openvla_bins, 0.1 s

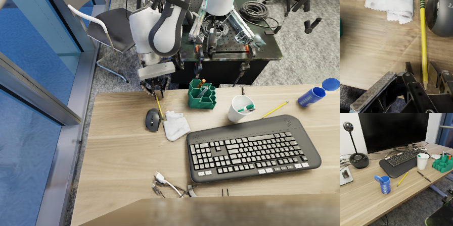R -53 -80 738, 14 75 64, -96 27 -11, 31. Camera 651, 1 -44 -90

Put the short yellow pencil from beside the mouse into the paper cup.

128 128 128 128 128 128 89
